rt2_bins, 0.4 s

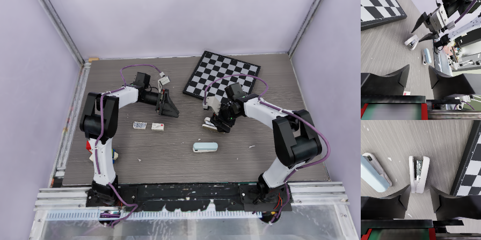R 301 -156 38, 18 48 -86, 94 -33 1, 56. L 336 39 97, -18 -97 -19, -69 -1 72, 55. Camera -176 -5 948, 48 3 -87, -1 -100 -4

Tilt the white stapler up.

0 128 128 128 128 127 129 89 128 128 128 127 128 128 89
